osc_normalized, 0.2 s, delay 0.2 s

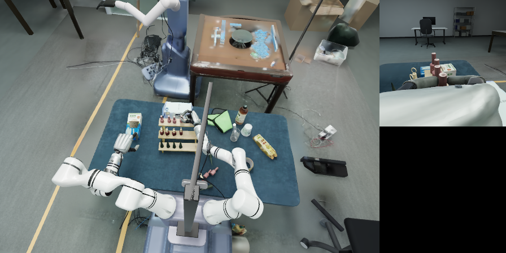R 581 111 228, 13 98 -14, 99 -13 0, 13, tips -2 103 115, -12 120 140, -19 82 91, -37 86 78, -52 84 64. L 323 333 304, 46 -39 -79, 89 23 40, 27, tips -30 93 117, -27 116 153, -7 83 92, 3 93 75, 22 92 73. Camera -185 -1 1327, 54 4 -84, 10 -99 2

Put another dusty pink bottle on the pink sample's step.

[-0.004, -0.003, -0.007, 0.000, 0.000, 0.000, 1.00, 0.000, 0.000, 0.000, 0.000, 0.000, 0.000, 0.000, 0.000, 0.000, 0.000, 0.000, 0.000, 0.000, 0.000, 0.000, 0.000, 0.000, 0.000, 0.000, 0.000, 0.000, 0.33, 0.000, 0.000, 0.000, 0.000, 0.000, 0.000, 0.000, 0.000, 0.000, 0.000, 0.000, 0.000, 0.000, 0.000, 0.000]
